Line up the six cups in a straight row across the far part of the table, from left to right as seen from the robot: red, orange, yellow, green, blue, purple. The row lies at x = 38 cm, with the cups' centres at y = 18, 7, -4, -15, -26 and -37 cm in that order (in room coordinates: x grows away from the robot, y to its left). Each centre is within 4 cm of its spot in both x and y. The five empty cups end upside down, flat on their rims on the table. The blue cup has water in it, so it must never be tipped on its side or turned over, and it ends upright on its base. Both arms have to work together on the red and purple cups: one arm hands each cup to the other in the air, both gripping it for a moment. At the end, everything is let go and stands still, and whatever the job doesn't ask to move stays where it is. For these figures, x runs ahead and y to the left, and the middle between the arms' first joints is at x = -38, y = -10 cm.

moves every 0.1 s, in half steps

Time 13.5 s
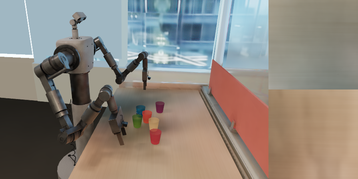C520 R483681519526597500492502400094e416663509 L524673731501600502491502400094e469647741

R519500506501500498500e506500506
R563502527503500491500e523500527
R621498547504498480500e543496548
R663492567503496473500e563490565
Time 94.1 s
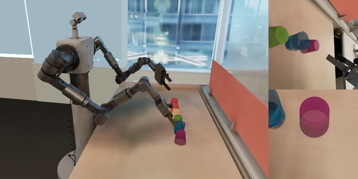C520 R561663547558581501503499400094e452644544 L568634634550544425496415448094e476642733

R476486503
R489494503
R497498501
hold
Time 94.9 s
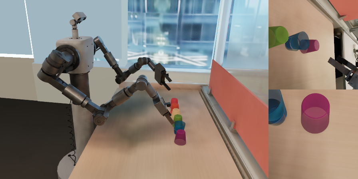C520 R558662548558582501503499400094e452645544 L568634634550544425496415448094e476642733

hold
hold
hold
hold
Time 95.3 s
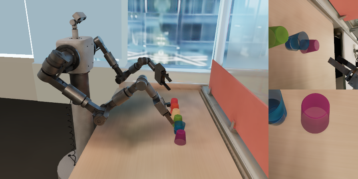C520 R558662548558582501503499400094e452645544 L568634634550544425496415448094e476642733

hold
hold
hold
hold
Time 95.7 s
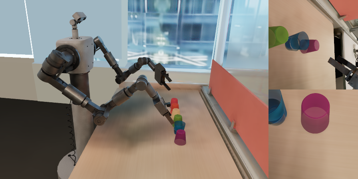C520 R558662548558582501503499400094e452645544 L568634634550544425496415448094e476642733

done
